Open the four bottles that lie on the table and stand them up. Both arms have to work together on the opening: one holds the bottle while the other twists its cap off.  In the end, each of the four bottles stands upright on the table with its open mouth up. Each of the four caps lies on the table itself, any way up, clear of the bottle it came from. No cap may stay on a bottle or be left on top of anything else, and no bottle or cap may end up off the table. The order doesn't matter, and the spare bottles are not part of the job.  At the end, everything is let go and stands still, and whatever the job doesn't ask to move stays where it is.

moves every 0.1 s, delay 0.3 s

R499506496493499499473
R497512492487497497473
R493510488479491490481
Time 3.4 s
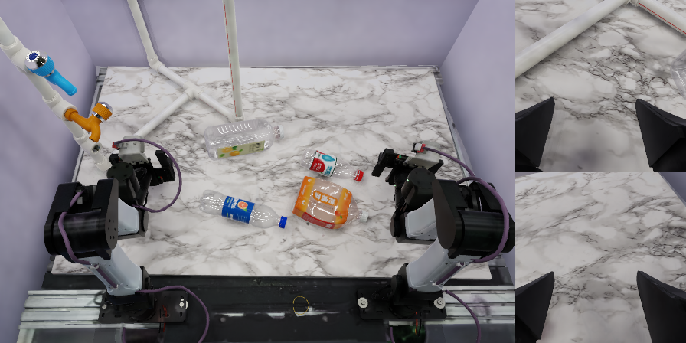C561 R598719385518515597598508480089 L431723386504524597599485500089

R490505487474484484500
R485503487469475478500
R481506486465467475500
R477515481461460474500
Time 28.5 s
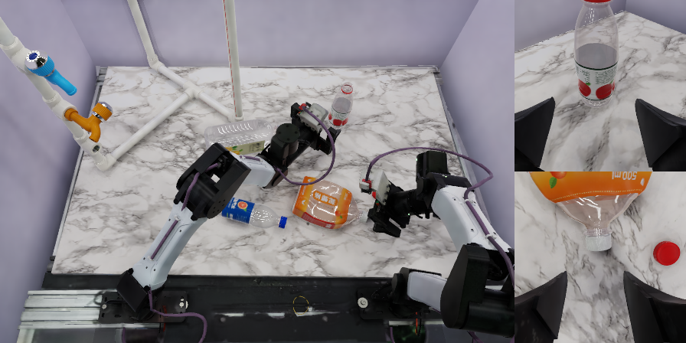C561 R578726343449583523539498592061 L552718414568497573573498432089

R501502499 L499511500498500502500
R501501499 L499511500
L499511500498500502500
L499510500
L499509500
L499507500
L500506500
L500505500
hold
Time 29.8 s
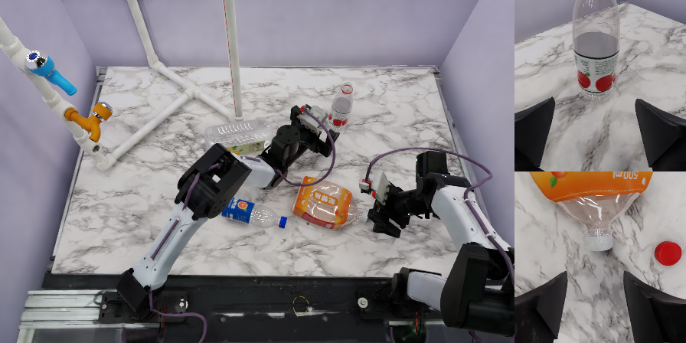C561 R578726342449583523539499592061 L552722414568500573573498432089

L500497500
L500497501
L500497500
L500497500
L500497500
R496505509501502500500 L500497500
R493510518503504500500 L500497500
R487518520503503501500 L500498500
R483524520503502501500 L500497500
R484521514502501501500 L500498500
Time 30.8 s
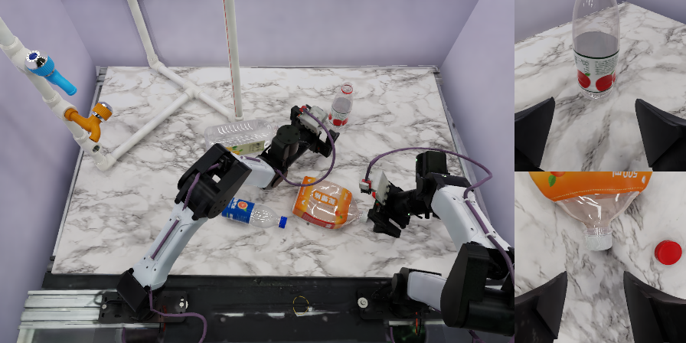C561 R578727343449583522539499592061 L552722414568500573573498432089

R487516511 L500498500
R493507509503501500500 L500498500
R497502507503501500500 L500498500
R498500506 L500498500
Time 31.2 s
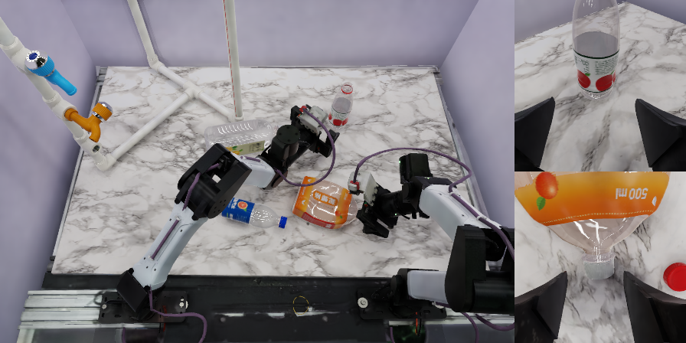C561 R573735344449584520538502592061 L552722414568501573573498432089

R498499505 L500498500
R498499504 L500498501
R498499504 L500498501
R498499504502500500460 L500497500
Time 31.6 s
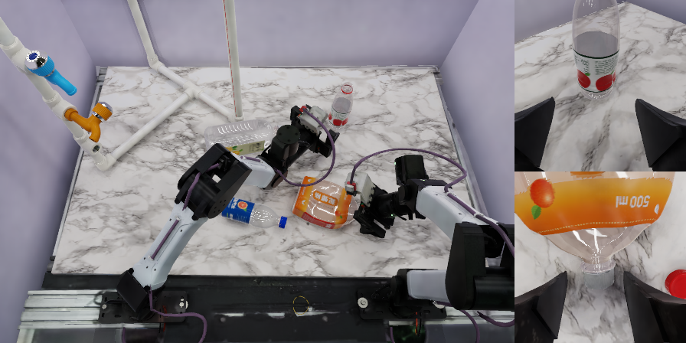C561 R572736345449583521539501592061 L552722414568501573573498432089

R499499504502500500460 L500498500
R499499503501500500460 L500498501
R500500502501500500472 L500498500
R500500501500500500472 L501498500501500500500
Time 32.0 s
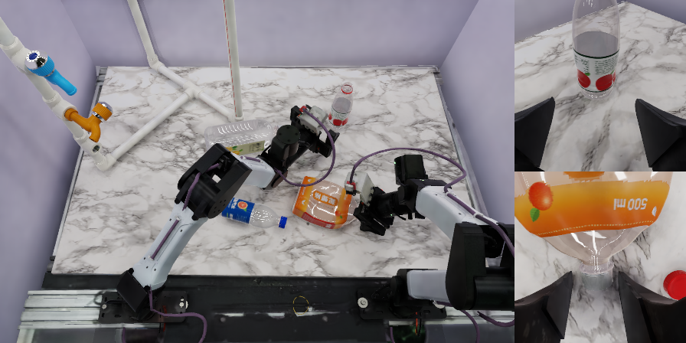C561 R572736346449583522539500592039 L552722414568501573573498432089

R500500501500500500472 L501498500502501501500
R500500500 L498494497506504506493
L494490494510507510493
R499500497498500501490 L482480489519512518495
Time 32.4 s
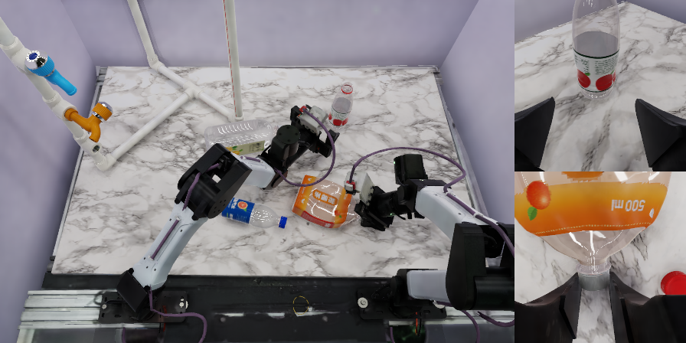C561 R572736346449583522539499592029 L552722414568501573573499432089

R499499494497500501490 L474465485526517523500
R500489490494502500490 L462448487534519524500
R501478486491504500490 L457439489539521524500
R497459492487511498490 L454445486541522523500
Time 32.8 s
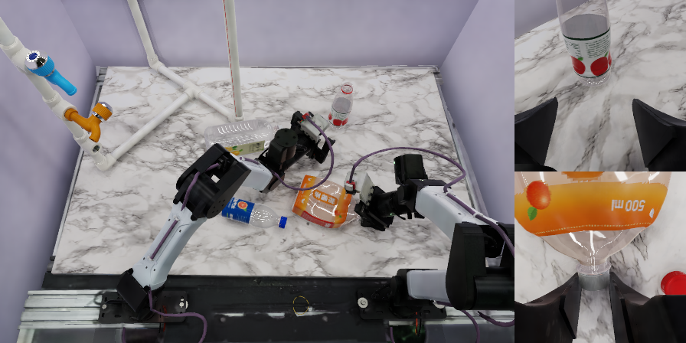C561 R572736346449583522539499592029 L549726410573506568567513427082

R493442502485517495490 L456456481542523524500
R482430517483524492490 L457466478542524523500
R476428522480531490490 L457471477542524522500
R470435526478536488490 L456472477543524519500
